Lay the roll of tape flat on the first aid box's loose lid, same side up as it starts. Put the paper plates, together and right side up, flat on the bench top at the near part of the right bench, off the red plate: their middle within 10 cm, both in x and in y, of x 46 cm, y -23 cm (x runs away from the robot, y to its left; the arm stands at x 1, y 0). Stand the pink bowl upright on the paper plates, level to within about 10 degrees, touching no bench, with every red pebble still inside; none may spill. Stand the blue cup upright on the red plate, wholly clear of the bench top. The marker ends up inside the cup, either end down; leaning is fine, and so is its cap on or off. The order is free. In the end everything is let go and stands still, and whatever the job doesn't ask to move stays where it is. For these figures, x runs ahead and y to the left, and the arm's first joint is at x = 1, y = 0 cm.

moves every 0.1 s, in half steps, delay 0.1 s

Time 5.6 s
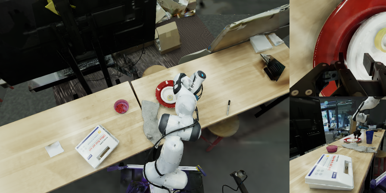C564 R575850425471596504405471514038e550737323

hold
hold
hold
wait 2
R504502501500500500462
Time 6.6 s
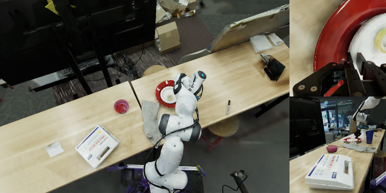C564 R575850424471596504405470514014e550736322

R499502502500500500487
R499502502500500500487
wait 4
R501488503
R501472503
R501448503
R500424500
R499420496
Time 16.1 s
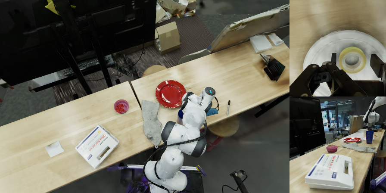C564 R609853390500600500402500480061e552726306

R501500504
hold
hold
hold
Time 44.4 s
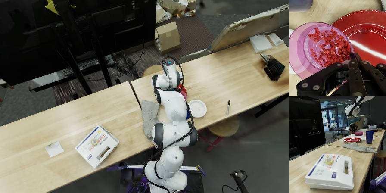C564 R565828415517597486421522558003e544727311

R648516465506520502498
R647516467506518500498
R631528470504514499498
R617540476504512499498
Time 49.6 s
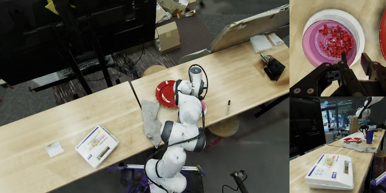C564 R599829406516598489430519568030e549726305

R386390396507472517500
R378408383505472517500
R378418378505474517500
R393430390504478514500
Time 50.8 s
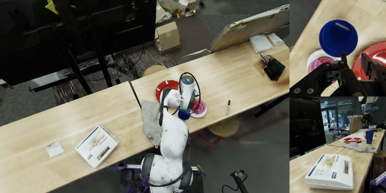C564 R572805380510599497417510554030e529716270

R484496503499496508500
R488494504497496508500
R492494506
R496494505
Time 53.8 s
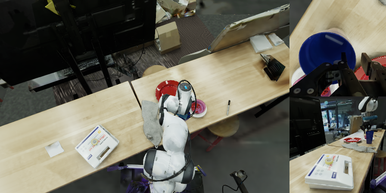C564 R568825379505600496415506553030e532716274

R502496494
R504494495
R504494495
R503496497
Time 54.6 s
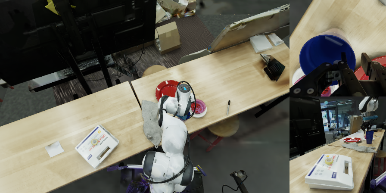C564 R567824378506600497415507553030e531716273

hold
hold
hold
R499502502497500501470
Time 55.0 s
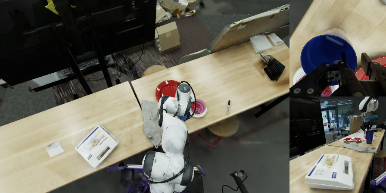C564 R568824378506600497415507553030e531716273

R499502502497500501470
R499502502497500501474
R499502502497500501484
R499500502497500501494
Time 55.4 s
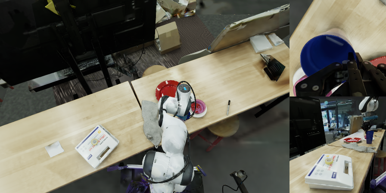C564 R568824378506600497415507553005e531716273

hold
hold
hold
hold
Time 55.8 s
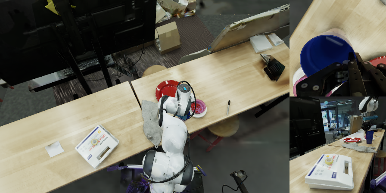C564 R568824378506600497415507553005e531716273

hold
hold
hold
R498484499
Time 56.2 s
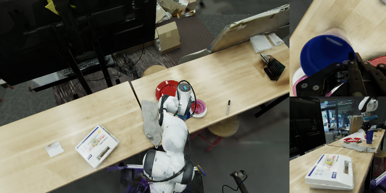C564 R568824378506600496415507553005e531716274

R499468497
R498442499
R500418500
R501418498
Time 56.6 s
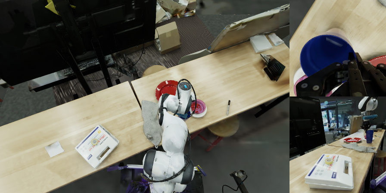C564 R568820378505600495415507553005e531716273

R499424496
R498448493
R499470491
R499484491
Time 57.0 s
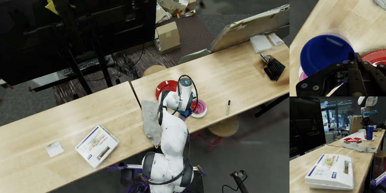C564 R568812379506600495415508553005e530716271

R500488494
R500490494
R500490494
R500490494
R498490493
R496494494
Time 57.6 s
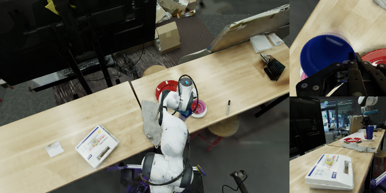C564 R568811378506600496416508553005e530716270

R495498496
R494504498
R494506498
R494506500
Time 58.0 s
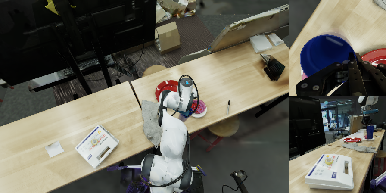C564 R568810378506600496415508552005e529716269

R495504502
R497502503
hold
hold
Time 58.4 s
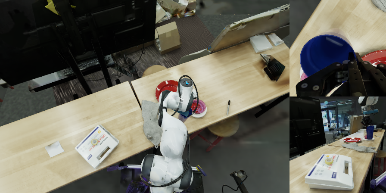C564 R568811378506600496415507552005e529716269

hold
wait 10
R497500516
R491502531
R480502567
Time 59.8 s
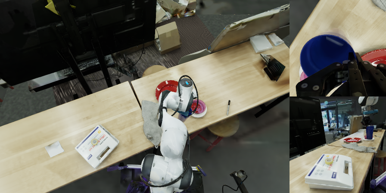C564 R567811378506600497415507552005e529716270

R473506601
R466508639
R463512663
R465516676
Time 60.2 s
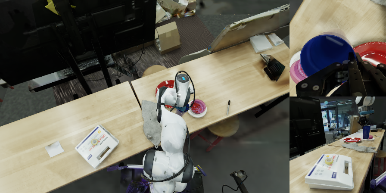C564 R561810392505600499414505551005e533717279

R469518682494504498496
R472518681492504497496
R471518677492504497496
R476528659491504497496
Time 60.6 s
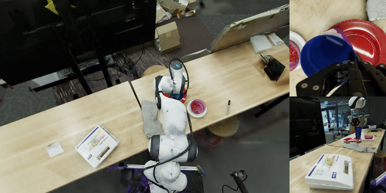C564 R555812413505600501414504551005e538720296

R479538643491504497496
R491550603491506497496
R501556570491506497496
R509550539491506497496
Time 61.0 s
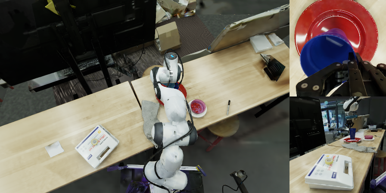C564 R550818433504600500414504551005e542729314

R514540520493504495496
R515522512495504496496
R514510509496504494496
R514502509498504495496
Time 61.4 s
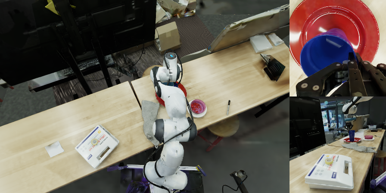C564 R550822434504600498414504551005e543732318

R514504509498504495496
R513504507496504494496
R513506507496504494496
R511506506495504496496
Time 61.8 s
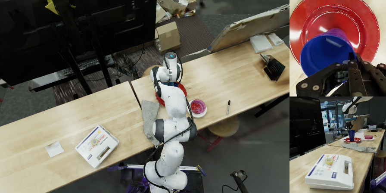C564 R551822435505600498415505552005e544732319

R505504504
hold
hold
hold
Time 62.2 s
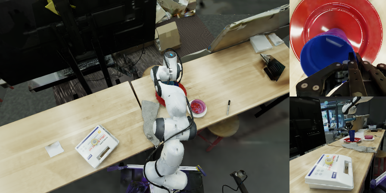C564 R552823436506600496415507553005e544733320

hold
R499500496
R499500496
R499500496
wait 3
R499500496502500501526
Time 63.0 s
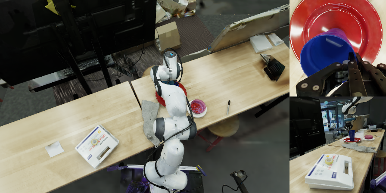C564 R552823436506600496415507553005e544734321

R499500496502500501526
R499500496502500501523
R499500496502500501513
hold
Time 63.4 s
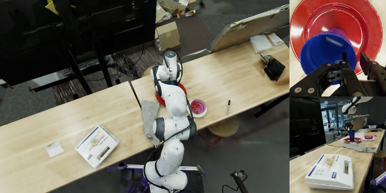C564 R552823435506600496415507553030e544734320

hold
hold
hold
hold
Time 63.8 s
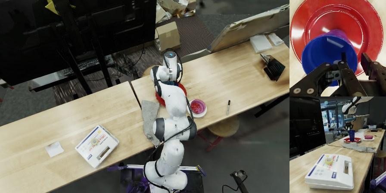C564 R552823435506600496415507553030e544733320

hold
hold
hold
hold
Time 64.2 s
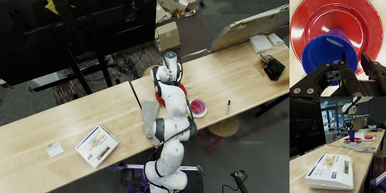C564 R552823435506600497415507553030e544733319

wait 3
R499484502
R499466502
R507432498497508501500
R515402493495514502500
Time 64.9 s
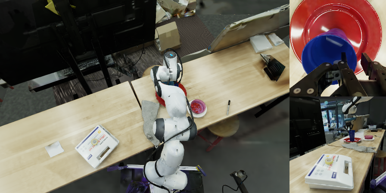C564 R552820435506600498416506553030e544732319

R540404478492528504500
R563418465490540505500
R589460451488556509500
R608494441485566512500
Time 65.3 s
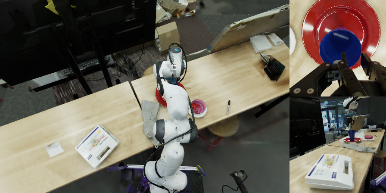C564 R559808432503600496426505567030e545731316

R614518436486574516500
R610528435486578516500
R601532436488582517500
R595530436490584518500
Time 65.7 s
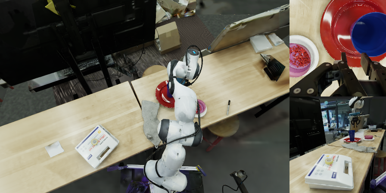C564 R575810425493600493452503588030e550730314

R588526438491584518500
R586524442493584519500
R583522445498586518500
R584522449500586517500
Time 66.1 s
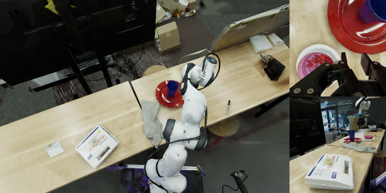C564 R593815415479598496498503600030e555730311

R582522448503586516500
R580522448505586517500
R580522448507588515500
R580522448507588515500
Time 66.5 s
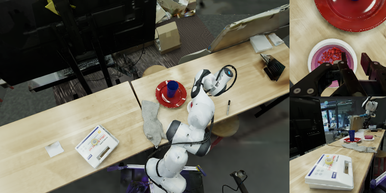C564 R606818409472596509536502593030e558728307

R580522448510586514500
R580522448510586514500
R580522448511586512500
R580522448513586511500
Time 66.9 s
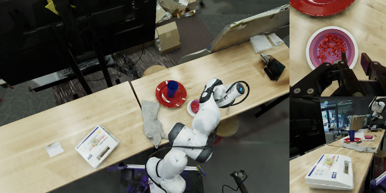C564 R623822401474592529577501564030e559726301

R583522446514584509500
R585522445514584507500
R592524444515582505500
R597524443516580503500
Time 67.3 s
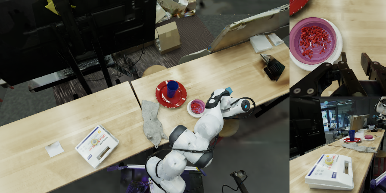C564 R639827393488588546597500525030e559724297

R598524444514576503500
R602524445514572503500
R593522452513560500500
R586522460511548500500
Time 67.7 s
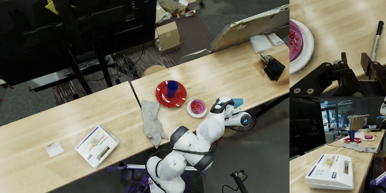C564 R653830384505584553600500491030e560724295

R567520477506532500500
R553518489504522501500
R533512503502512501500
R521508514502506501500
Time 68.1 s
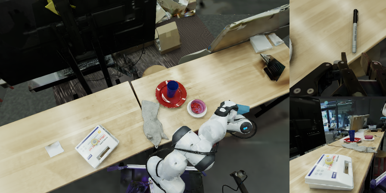C564 R662832377515582554596500473030e562724295

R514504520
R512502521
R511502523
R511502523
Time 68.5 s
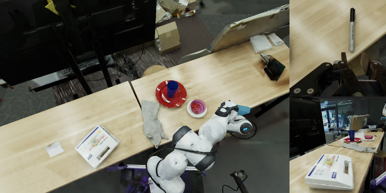C564 R663833377516582555596500471030e562725296

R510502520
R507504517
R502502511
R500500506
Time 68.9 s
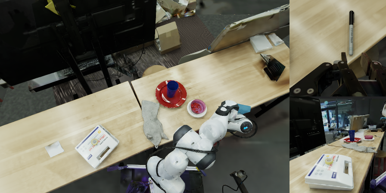C564 R664833379517582555596500471030e563726297

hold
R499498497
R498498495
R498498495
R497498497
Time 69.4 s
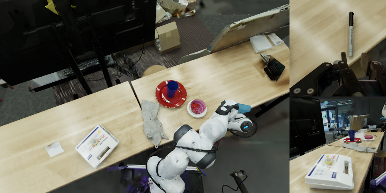C564 R665833379517582555596500471030e564726297

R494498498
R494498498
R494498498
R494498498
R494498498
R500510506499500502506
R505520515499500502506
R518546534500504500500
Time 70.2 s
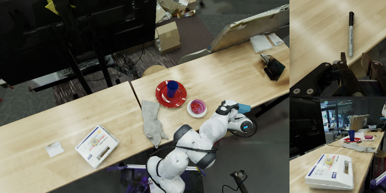C564 R665833380516582555596500471034e564726298

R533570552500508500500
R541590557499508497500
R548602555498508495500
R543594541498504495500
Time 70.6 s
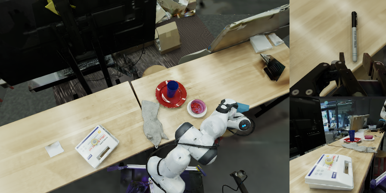C564 R666842385516582555595503468037e568731303

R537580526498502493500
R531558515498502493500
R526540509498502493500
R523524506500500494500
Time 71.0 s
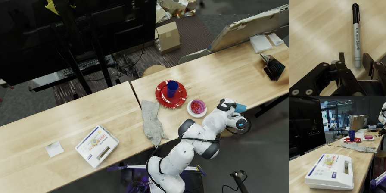C564 R667853388516583554594503467037e573736309

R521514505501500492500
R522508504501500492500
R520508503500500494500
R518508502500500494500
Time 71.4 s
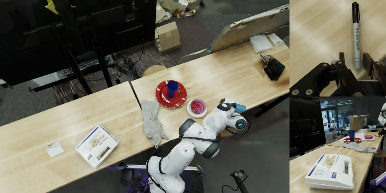C564 R668853389517583554594503467037e574737309

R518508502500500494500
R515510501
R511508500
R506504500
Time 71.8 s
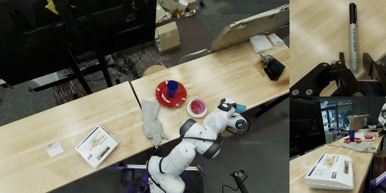C564 R670854389518582554594501467037e575738310

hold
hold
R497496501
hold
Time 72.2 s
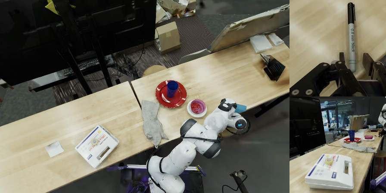C564 R671855389519582554594500467037e575739310

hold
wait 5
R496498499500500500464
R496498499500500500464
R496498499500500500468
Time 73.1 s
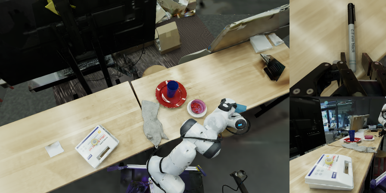C564 R671854389519582554594500467022e575739310

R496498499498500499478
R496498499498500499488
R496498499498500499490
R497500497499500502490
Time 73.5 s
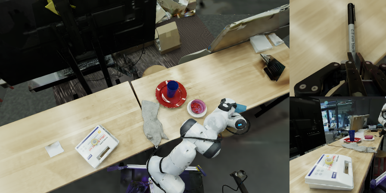C564 R670854389519582554594500467010e575739310

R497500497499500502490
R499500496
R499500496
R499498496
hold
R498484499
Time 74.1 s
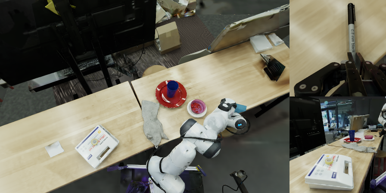C564 R671854389519582554594500467010e575738310

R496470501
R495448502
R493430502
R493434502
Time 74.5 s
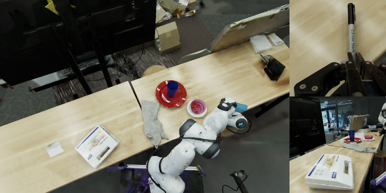C564 R671849389520582553594499466010e573736308

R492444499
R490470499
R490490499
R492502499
